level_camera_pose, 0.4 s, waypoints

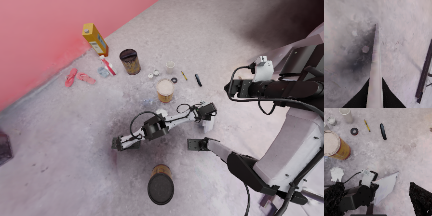R 327 366 201, 2 84 54, 100 -1 -2, 94. L 328 690 140, 64 77 6, 75 -59 -30, 10. Camera 907, -2 96 29, 100 2 0
R582592300502584554600499498094 L582673285564577506575441470010

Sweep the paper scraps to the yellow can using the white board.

R582592300503584554600499497094 L583675285565576508574440470000
